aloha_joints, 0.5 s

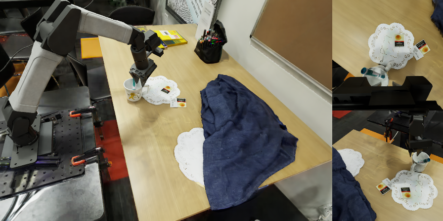R joints 21 131 105 -45 -8 -11, 441 183 115, 25 24 -94, 55 -83 -7, 34. Camera 264 -476 650, 31 62 -72, 93 -37 9
[0.361, 2.294, 1.835, -0.792, -0.140, -0.191, 0.46]

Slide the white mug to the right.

[0.362, 2.326, 1.770, -0.694, -0.137, -0.201, 0.46]
